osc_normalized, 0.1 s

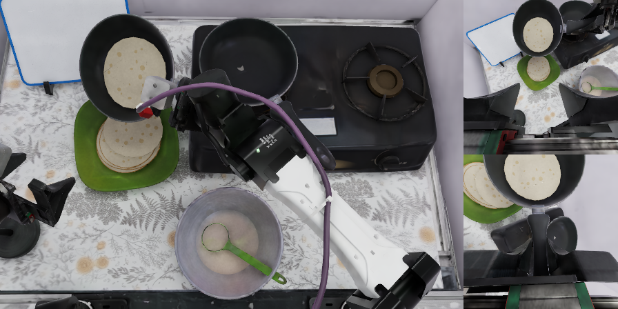R 421 30 240, 62 47 -62, 78 -33 54, 30. L 270 283 296, 82 -38 -43, -42 -91 0, 92. Camera 145 -3 852, 26 -3 -96, -1 -100 3

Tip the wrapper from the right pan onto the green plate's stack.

[-0.007, 0.006, -0.025, -0.012, 0.023, 0.013, 1.00, 0.000, 0.000, 0.000, 0.000, 0.000, 0.000, -1.00]
